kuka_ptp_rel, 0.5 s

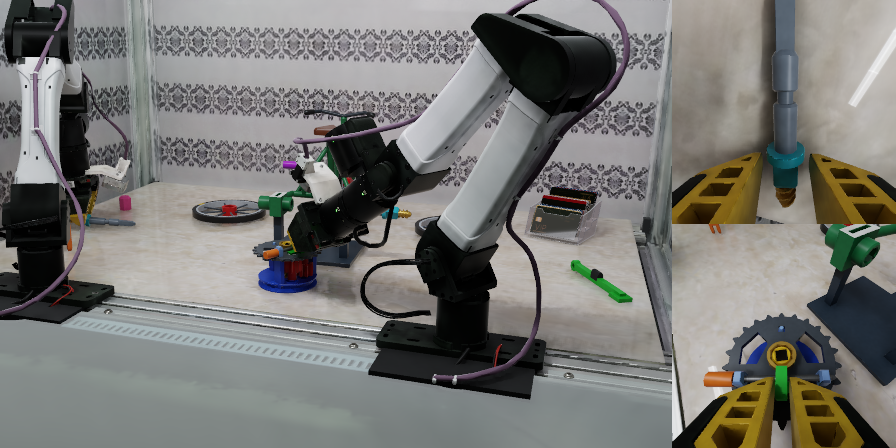R joints 61 60 13 13 -2 0, 148 -43 75, 40 73 -56, 88 -48 0, 8. L joints 29 117 82 -54 6 97, 335 474 20, 4 -7 -100, -92 -38 -1, 29. Camera -865 -412 398, 92 29 -27, 30 -95 1

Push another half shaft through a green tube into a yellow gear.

R: GRIP(0.0)
L: PTP_REL {A1 0.05, A2 0.00, A3 0.06, A4 -0.05, A5 0.00, A6 -0.06}
L: GRIP(0.0)
